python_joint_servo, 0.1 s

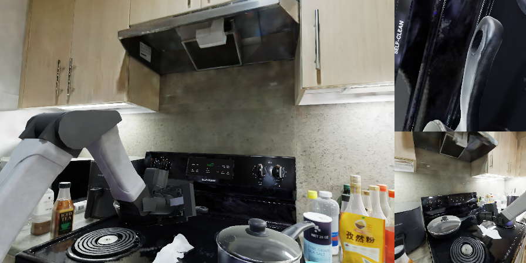R joints -12 120 66 38 1 74, 573 -85 101, 94 -22 -27, -32 -21 -92, 60. Camera -135 -333 317, 97 22 8, 22 -98 3
arm.servo_j([-0.213, 2.097, 1.158, 0.663, 0.022, 1.290])
arm.gripper.move(0.060)

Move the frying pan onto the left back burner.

finish()
